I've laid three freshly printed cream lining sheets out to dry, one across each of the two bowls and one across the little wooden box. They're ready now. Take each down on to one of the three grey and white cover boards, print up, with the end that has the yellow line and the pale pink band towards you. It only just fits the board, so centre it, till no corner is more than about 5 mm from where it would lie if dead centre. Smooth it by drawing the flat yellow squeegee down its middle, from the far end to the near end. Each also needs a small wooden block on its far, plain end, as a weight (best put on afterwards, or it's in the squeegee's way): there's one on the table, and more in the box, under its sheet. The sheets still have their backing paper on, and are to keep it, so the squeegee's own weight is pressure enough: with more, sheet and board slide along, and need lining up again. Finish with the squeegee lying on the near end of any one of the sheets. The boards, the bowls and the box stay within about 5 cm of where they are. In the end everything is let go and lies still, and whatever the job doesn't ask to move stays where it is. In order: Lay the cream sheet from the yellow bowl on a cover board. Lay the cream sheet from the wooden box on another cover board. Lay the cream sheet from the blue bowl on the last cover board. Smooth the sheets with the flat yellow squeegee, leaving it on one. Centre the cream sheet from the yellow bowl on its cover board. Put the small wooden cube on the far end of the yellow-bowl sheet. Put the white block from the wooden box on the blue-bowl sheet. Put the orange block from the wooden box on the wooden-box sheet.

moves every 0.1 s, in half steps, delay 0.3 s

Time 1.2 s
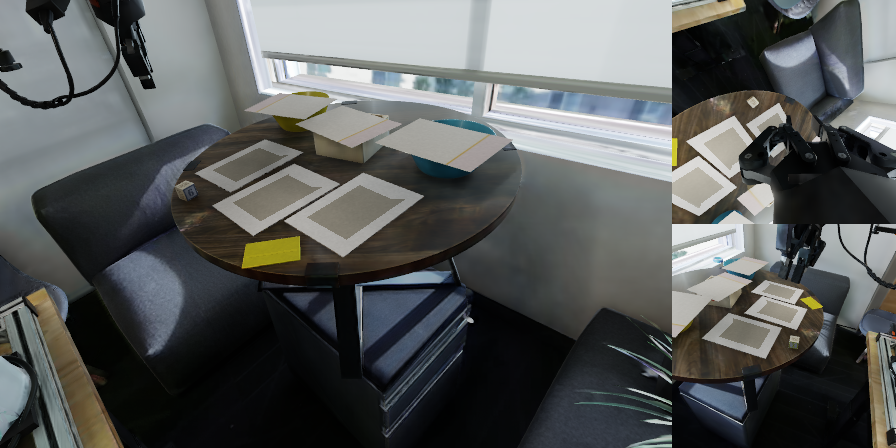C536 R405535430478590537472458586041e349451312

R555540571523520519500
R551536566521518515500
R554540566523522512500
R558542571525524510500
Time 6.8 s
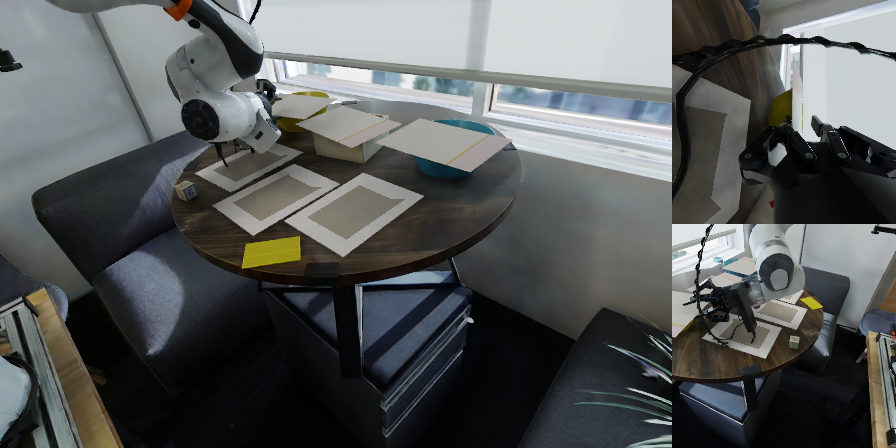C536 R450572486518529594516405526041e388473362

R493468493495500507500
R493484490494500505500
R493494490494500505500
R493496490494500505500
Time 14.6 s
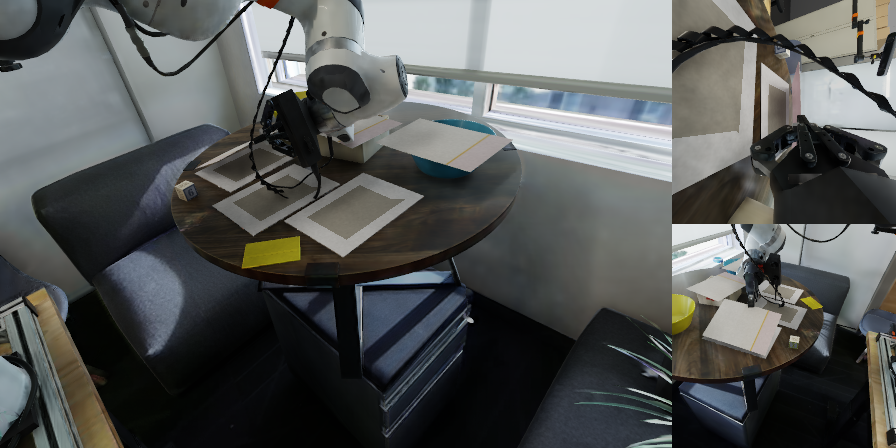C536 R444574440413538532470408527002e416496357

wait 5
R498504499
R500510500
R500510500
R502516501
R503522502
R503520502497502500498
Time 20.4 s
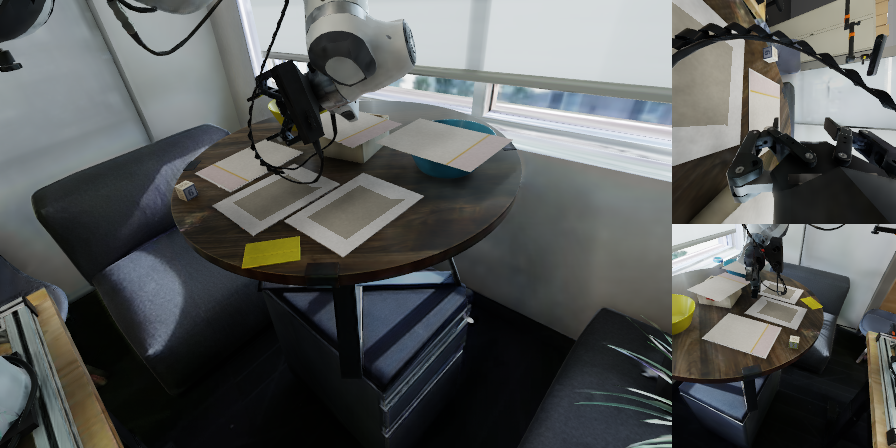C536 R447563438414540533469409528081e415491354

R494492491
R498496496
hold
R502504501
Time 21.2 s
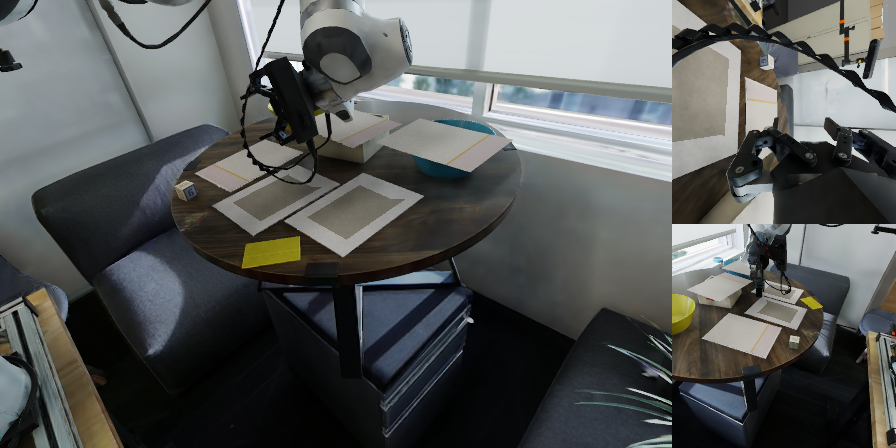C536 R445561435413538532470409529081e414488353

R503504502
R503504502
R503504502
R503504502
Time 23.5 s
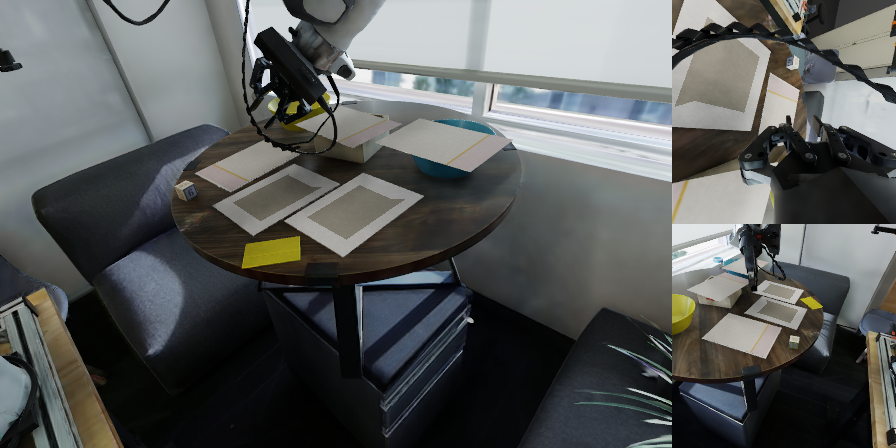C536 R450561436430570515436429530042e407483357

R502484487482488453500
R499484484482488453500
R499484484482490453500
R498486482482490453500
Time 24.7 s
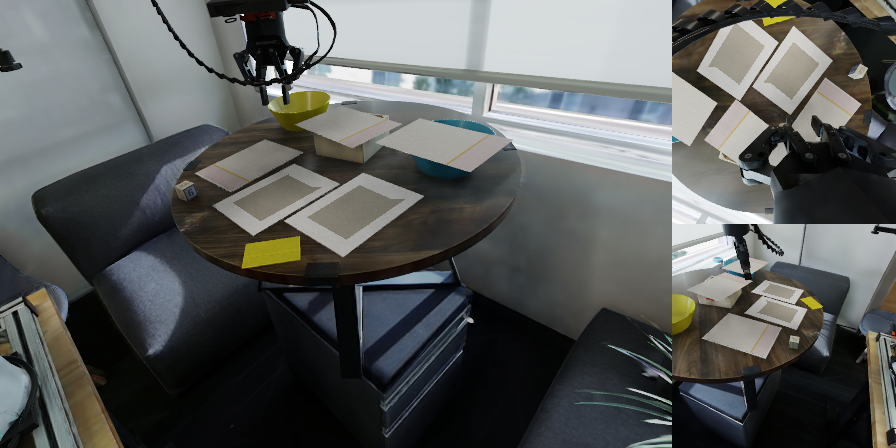C536 R461555437501598481401503514042e385469358

R499498477494484454500
R499502474495482455500
R499504474497482453500
R499508474500480456500
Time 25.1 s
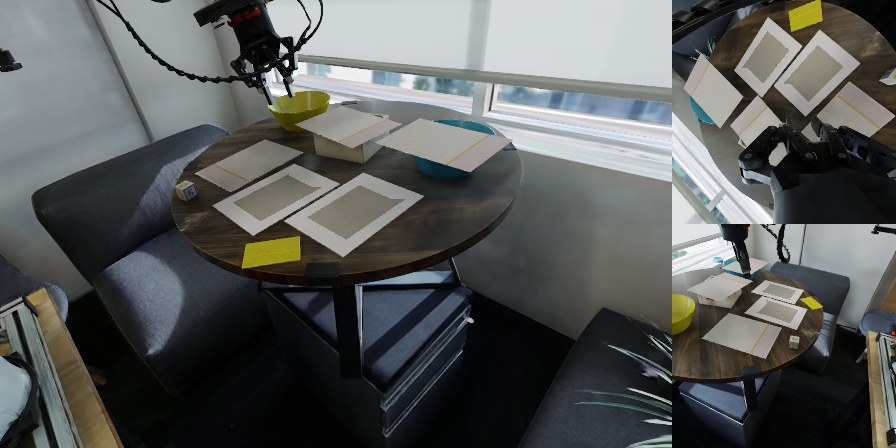C536 R464553437528593476404529503042e379465357

R499512474501478457500
R500518473505474459500
R500524473509472460500
R499530470511468464500
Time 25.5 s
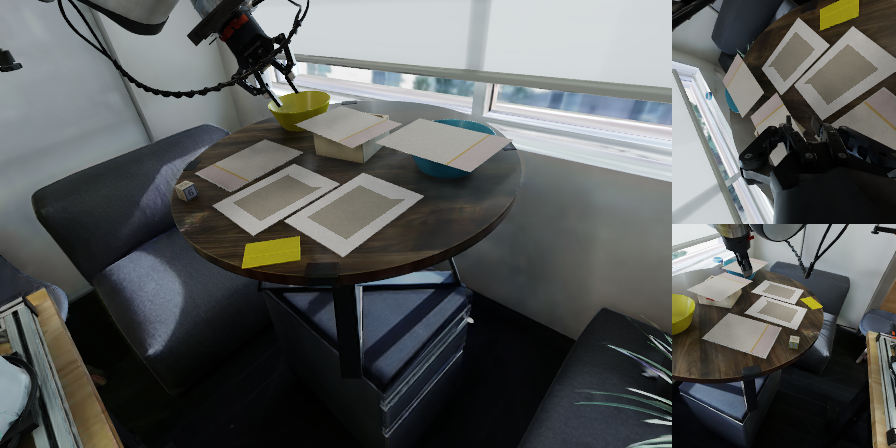C536 R468553438553581477416553490042e375463354

R498536469514466466500
R497542470517466470500
R497544470519464474500
R497548473520464475500
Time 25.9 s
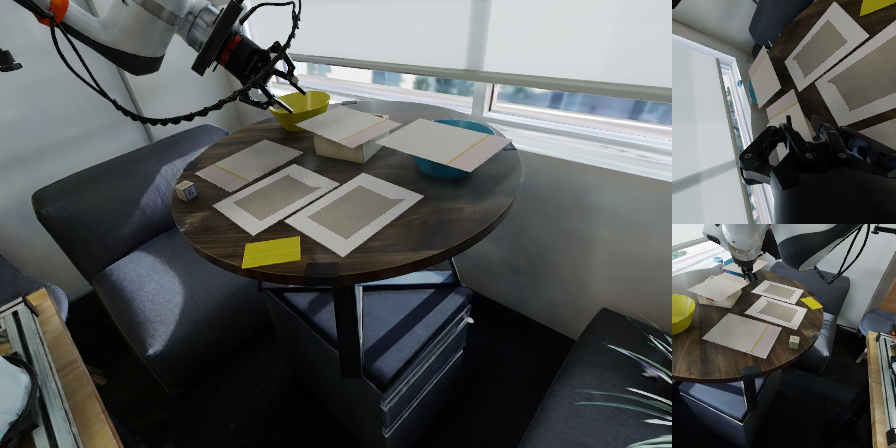C536 R473557437576564491436573477042e373461351

R499548474520464475500
R501550481521468478500
R503552490520474482500
R505552496518482488500
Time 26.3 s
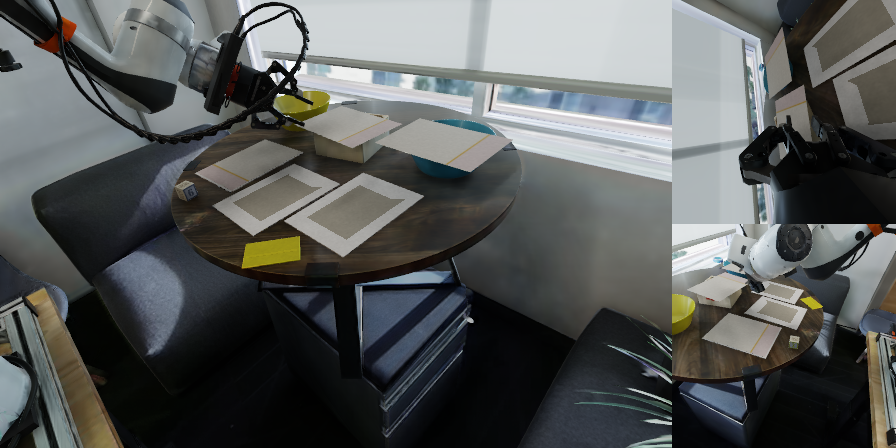C536 R477563436587548512457585470042e374460350

R504544498515490493500
R504536501512496494500
R506526502512500494500
R507520505511502495500
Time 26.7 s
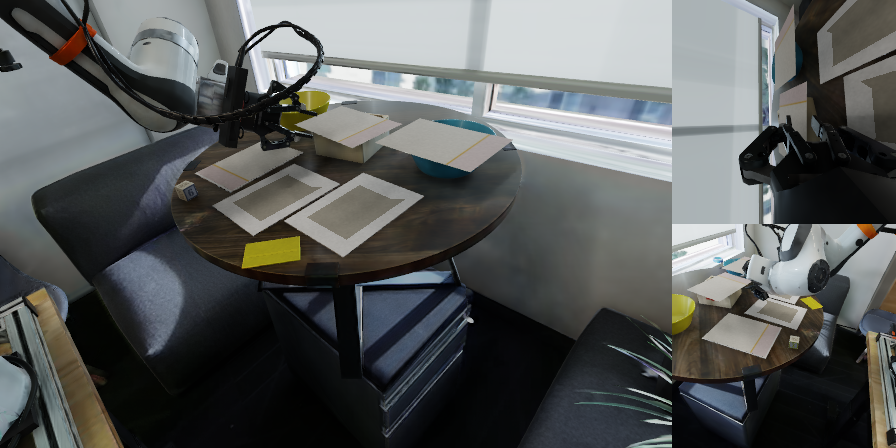C536 R478569436588539527469590471042e376462352

R507520507511502495500
R506518509511502495500
R505520511511502495500
R506520509511502495500
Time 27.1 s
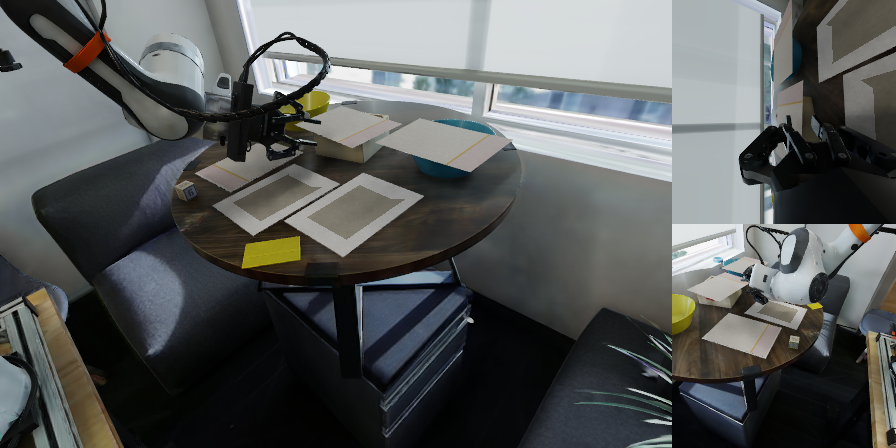C536 R480572436589536528472592472042e377463354

R503516507510502497500
R499510504508502499500
R497506500507502500500
R496504499507502500500
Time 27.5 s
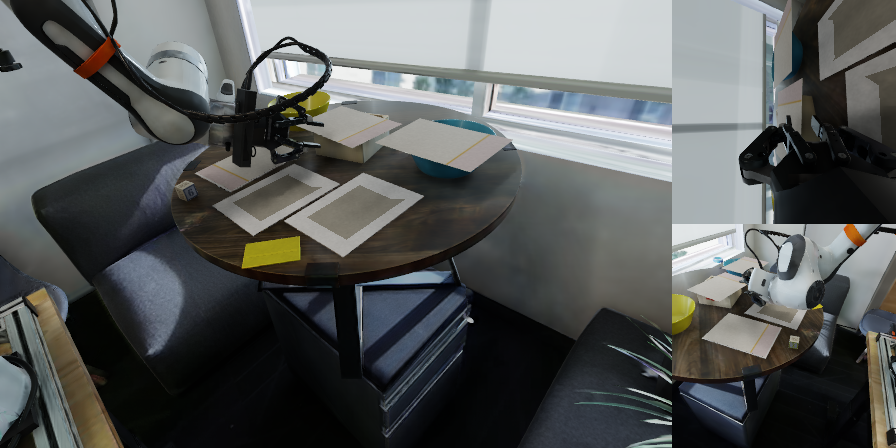C536 R481574437590533529474593474042e378465357

R497502498507502500500
R497504498507502500500
R495504497
R496504495
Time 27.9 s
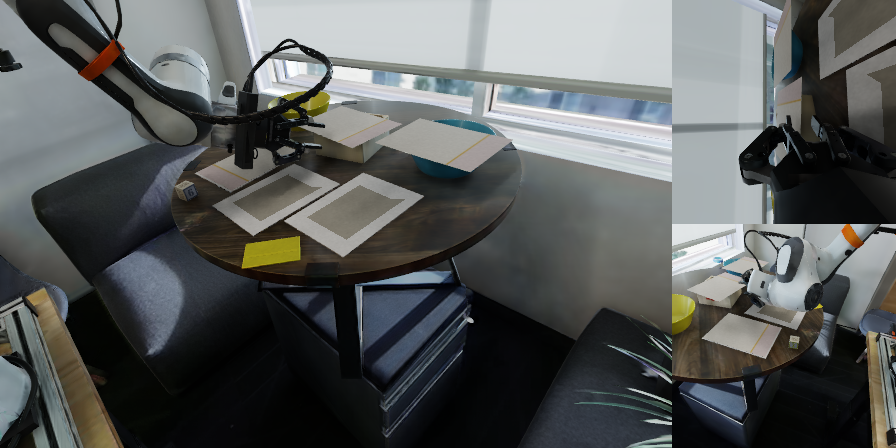C536 R481574438590532529475593475042e378466358

R497504493
R497502493
R497500493
R498498496
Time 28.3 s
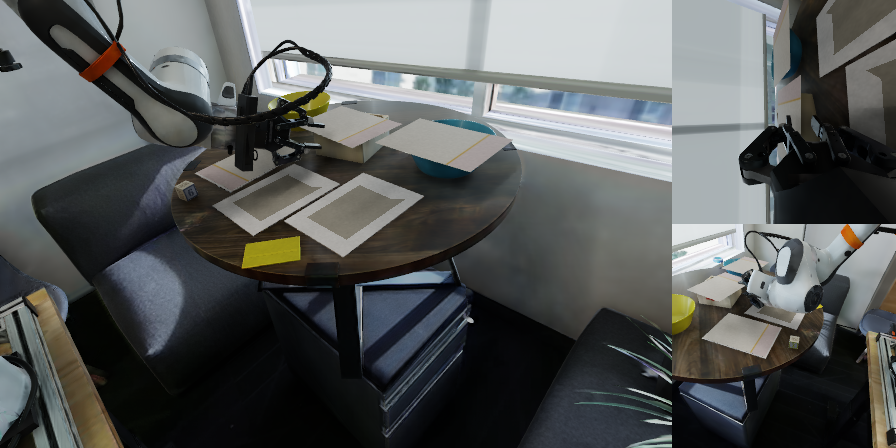C536 R481575438590532530474594478042e378466359

R497498498
R498496499
R498496499
R498496499
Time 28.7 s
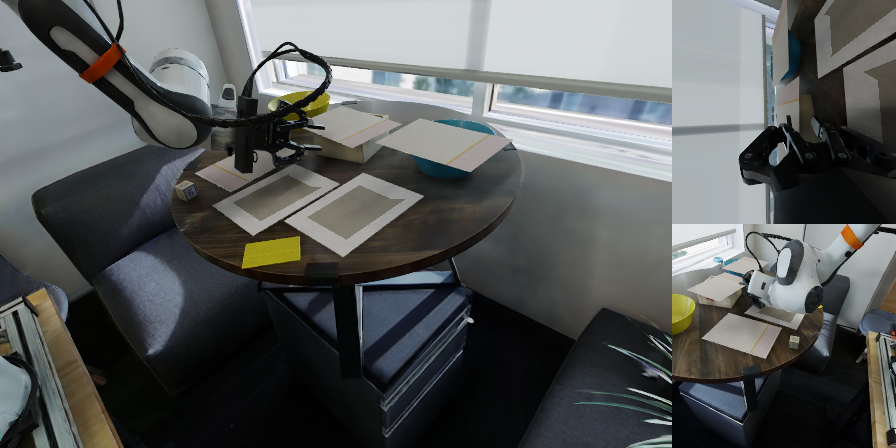C536 R481575437590532530474594478042e378466358

R498496499
R498496499
R498496499
R498496499
R498496499
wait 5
R510502507
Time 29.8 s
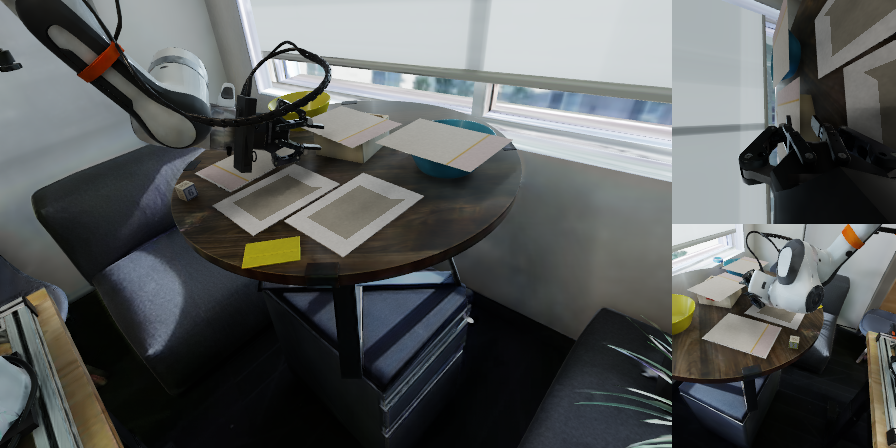C536 R481575437590532530474594478042e378466358

R518504516
R528506523
R537508531
R540514536
R541522539
R533526533496496502500
R523528529497496505500
R517514524497496505500
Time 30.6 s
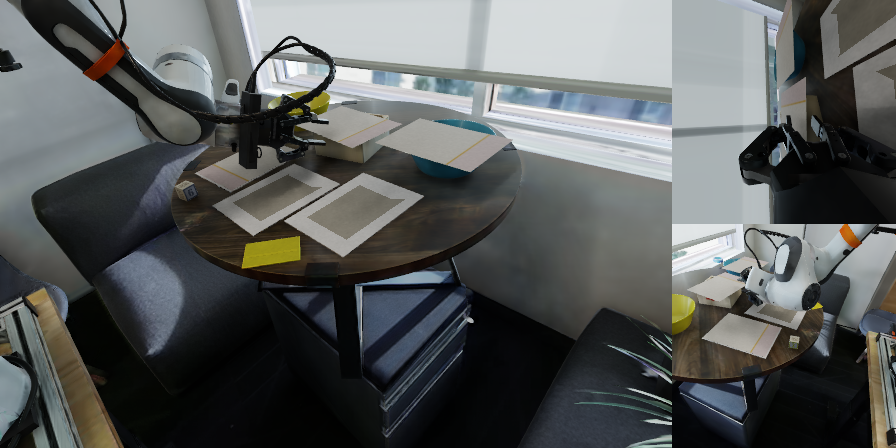C536 R485573439591530529476595480042e379467359

R512498521497498505500
R512480521497498505500
R512468518497498505500
R512456514497498505500
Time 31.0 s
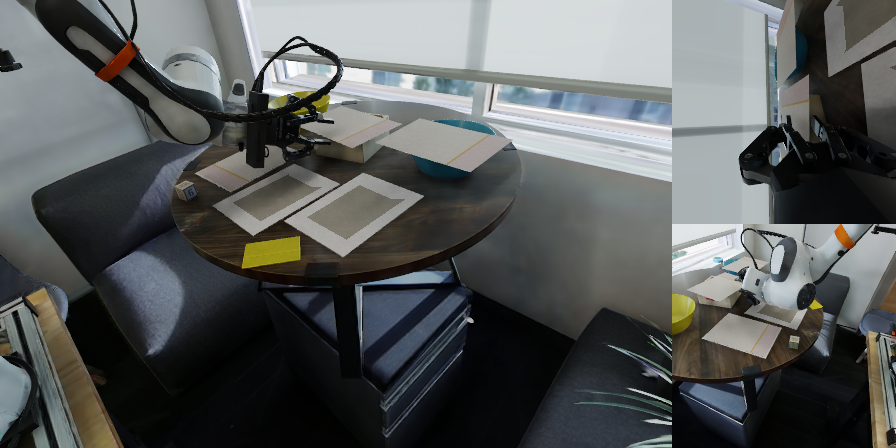C536 R487573441591530530476595480042e380468360

R512452511497500505500
R510466507497500505500
R505484506495500507500
R504500505495500507500
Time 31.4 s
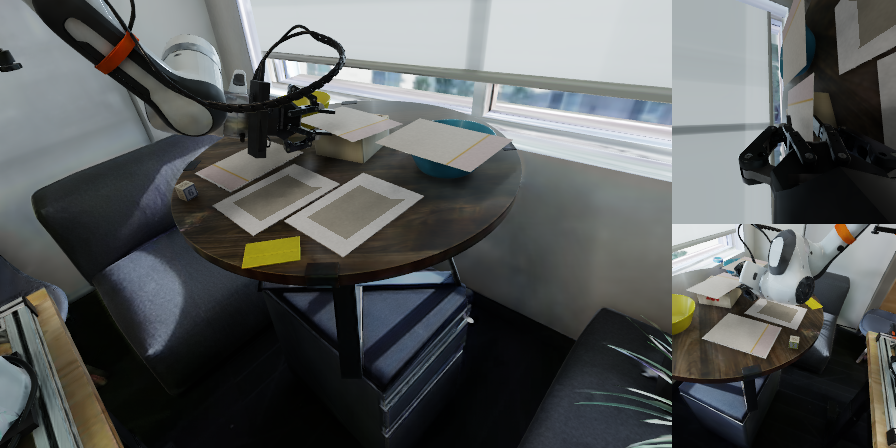C536 R488567443591529531477595479042e380467359

R502508504495502507500
R505510503495502507500
R504510505495502507500
R505506506
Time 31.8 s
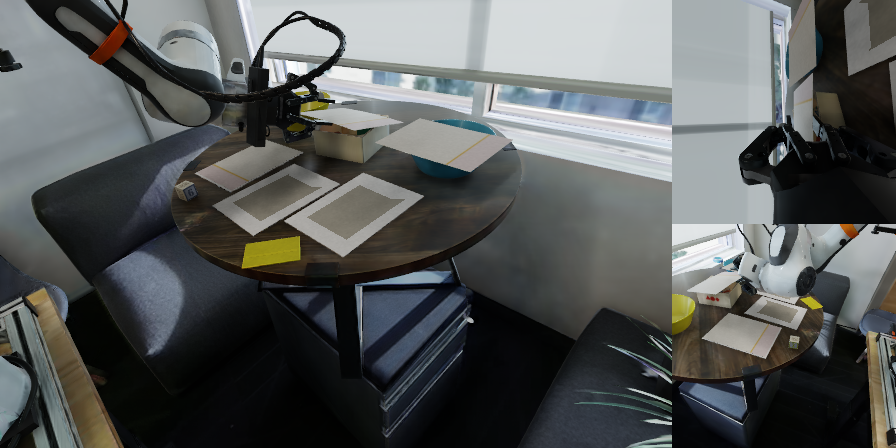C536 R488564443590529531477595479042e380465357

R507504505
R507504505
R505506503
R503508502
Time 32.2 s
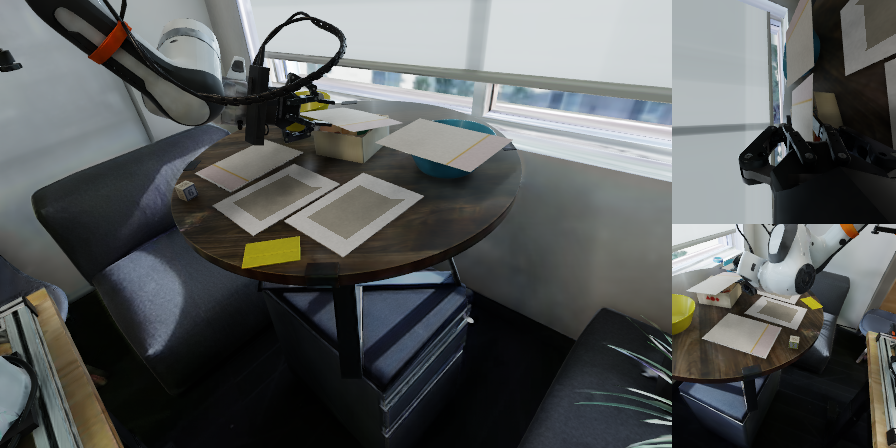C536 R488564443590532530474594478042e380465357

R500506503
R500504503
hold
hold
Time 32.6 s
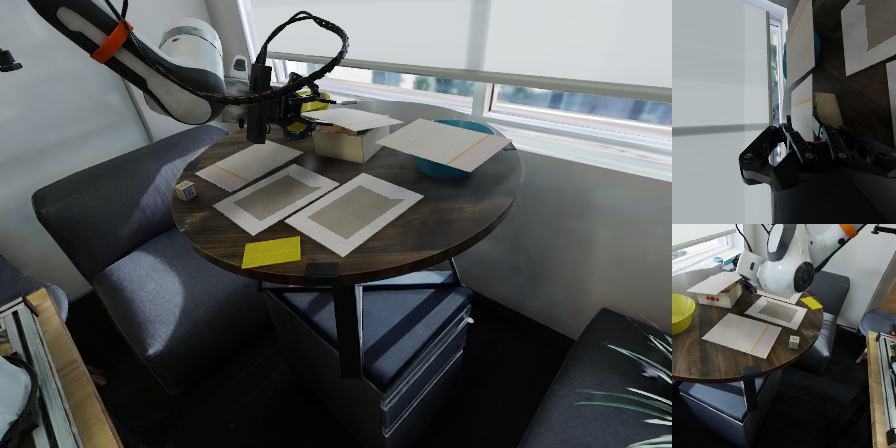C536 R489565443590532530474594477042e380466357

hold
hold
hold
hold
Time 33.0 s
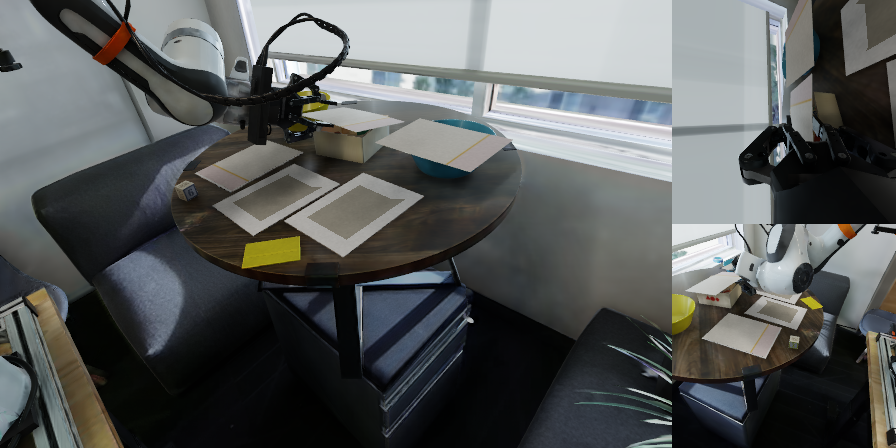C536 R489565444590532530474594477042e380466357

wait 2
R500500497503500500460
R498500499503500500460
R498500499503500500462
R498500499503500500471
R498500499503500500480
R498500499501500498489
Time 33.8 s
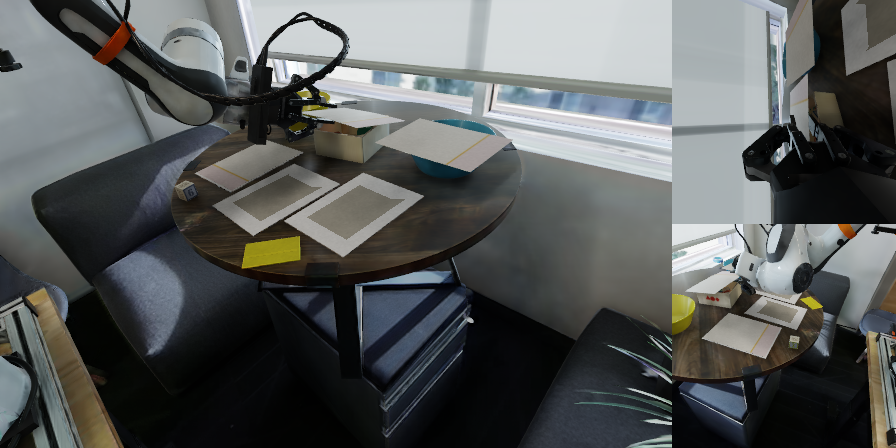C536 R489565444590532530474594477020e380466357

hold
hold
hold
hold
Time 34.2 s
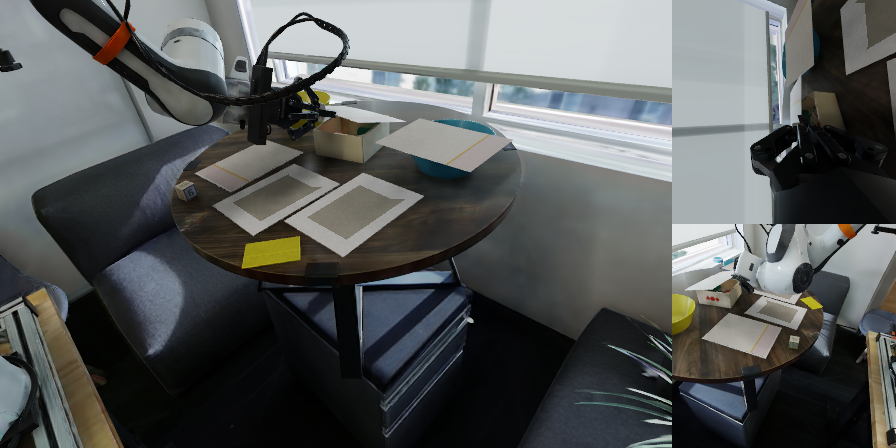C536 R489565444590532530474594478002e380466357

hold
hold
hold
R479470488500502500498
R460442476500506500498
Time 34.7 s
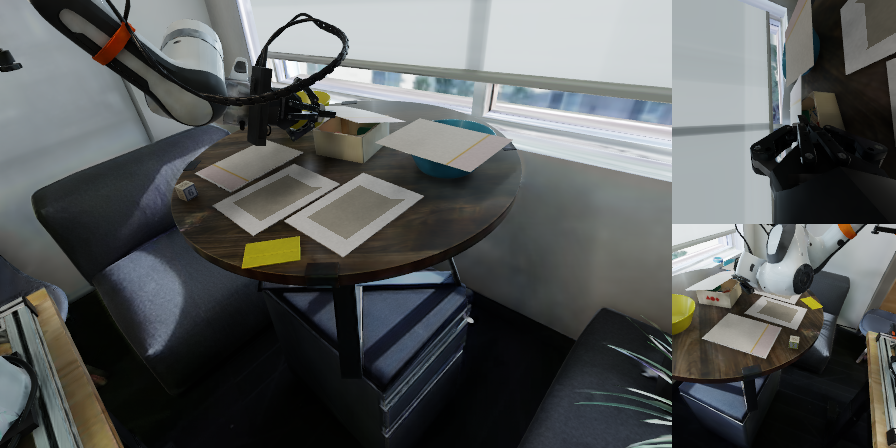C536 R489565444590532530474594478002e380466357

R439436461499522502498
R424438445498536503498
R417456441494546505498
R417476441493550507498
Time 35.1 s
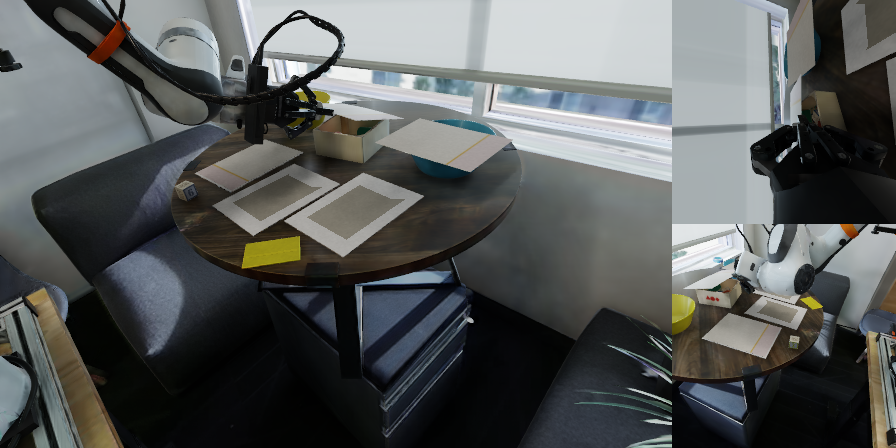C536 R486561443591530528474595480002e378464355

R422488441493552507498
R429492444493552507498
R434496448493552510498
R439496454493552510498
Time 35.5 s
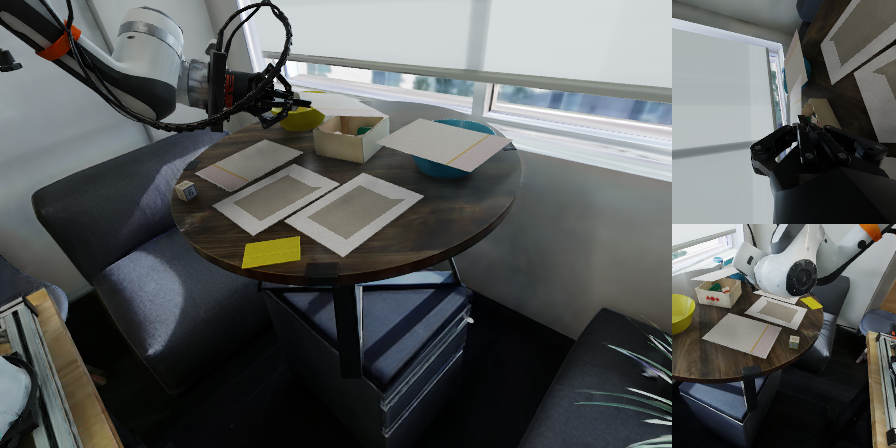C536 R475556436595531504470595489002e372461352

R445498463495552511498
R448500473496552509498
R454508479496552509498
R454514485496552509498
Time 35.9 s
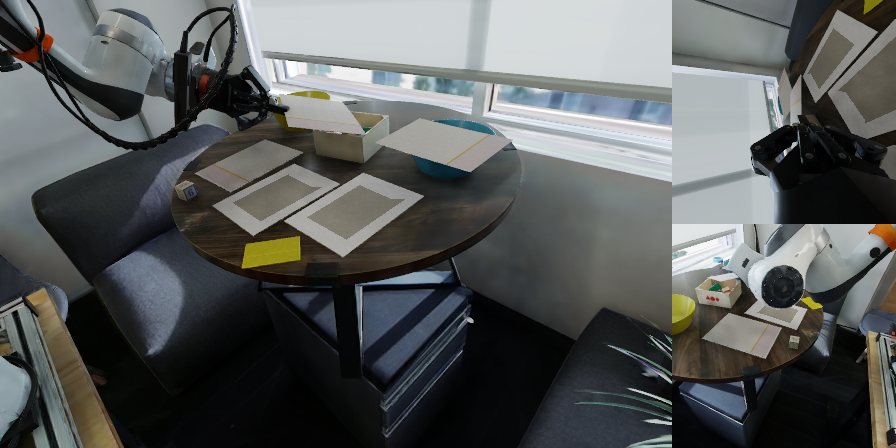C536 R466555428593532481467594496002e369461353

R457518489497554510498
R457518491497554510498
R459520492499554512498
R459520495500554510498
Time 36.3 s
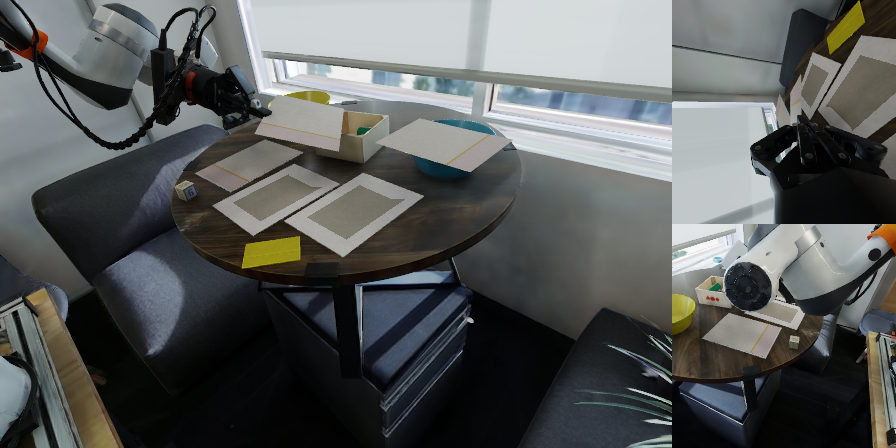C536 R458555421584533457466594505002e367463358

R458524497503556510498
R458526497503556510498
R458534497506556509498
R462540498506556509498
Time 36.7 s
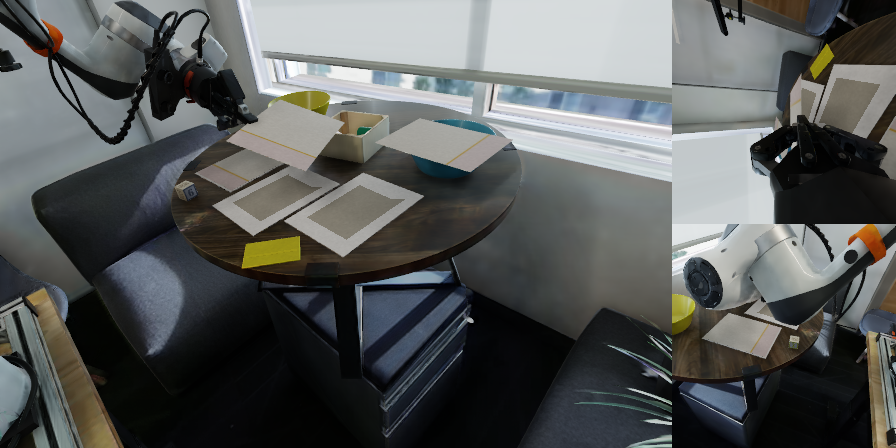C536 R451556416569534436467593514002e368468366

R474556506506548509498
R485564514504536508498
R493566517504526508498
R494558518504520508498
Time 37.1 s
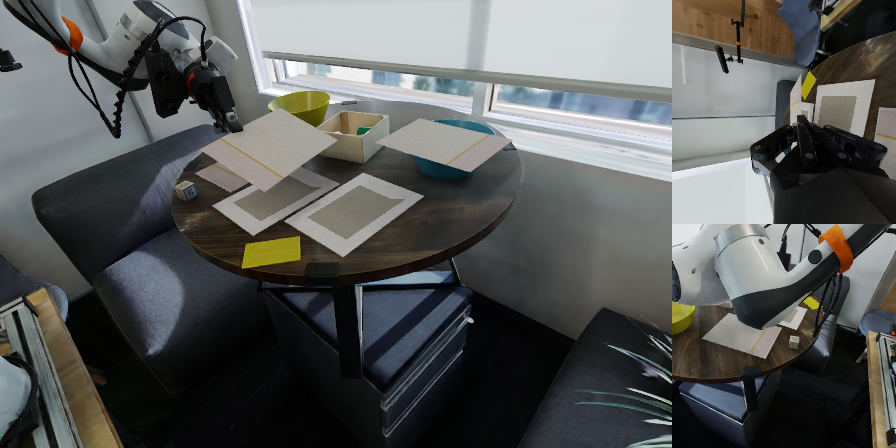C536 R444558412549535420471593523002e370475373

R496550519505514506498
R498540520505510506498
R499534519507508507498
R499532519506506509498
